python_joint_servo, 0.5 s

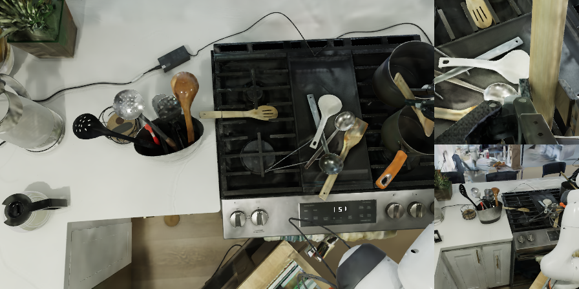R joints -59 36 -41 -57 64 75 70, 277 -649 292, 63 17 -76, 38 -92 11, 23. Camera 422 -114 942, 16 -15 -98, -69 -73 0
arm.servo_j([-1.028, 0.626, -0.723, -0.986, 1.117, 1.313, 1.217])
arm.gripper.move(0.023)

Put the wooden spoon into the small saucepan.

arm.servo_j([-1.005, 0.628, -0.719, -1.175, 1.104, 1.437, 1.054])
arm.gripper.move(0.000)
